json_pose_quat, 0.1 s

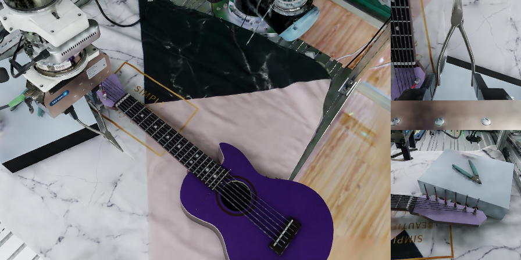R 629 -45 151, 3 6 -100, 100 -5 3, 48. Camera 795 335 758, -40 -24 -88, -61 79 6
{"arm": {"position": [0.629, -0.045, 0.151], "rotation": [0.011, -0.723, -0.690, -0.032], "gripper": 0.048}}

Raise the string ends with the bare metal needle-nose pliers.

{"arm": {"position": [0.661, 0.095, 0.130], "rotation": [0.041, -0.721, -0.688, -0.074], "gripper": 0.025}}
